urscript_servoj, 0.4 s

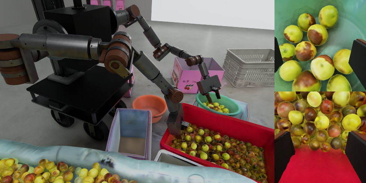R joints -3 99 102 46 -31 23 43, 687 -73 269, 32 10 -94, 5 -99 -9, 57. L joints -121 -70 125 -76 -28 53 1, 824 295 285, 54 -33 -78, -63 -77 -11, 65. Torso joints 13. Base. Camera 741 -725 952, -35 75 -56, 90 43 0
servoj([-0.0549, 1.7303, 1.7889, 0.8065, -0.5439, 0.4038, 0.7587]) # right
rq_move(55) # right
servoj([-2.1064, -1.2265, 2.1815, -1.3182, -0.4888, 0.9173, 0.0186]) # left
rq_move(24) # left
set_torso([0.013])
set_base([0.000, 0.000, 0.0000])

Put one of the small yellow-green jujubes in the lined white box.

servoj([-0.0767, 1.7297, 1.7889, 0.7797, -0.5439, 0.4058, 0.7500]) # right
rq_move(61) # right
servoj([-2.1166, -1.2382, 2.1815, -1.2841, -0.4902, 0.9053, 0.0266]) # left
rq_move(32) # left
set_base([0.000, 0.000, -0.0002])
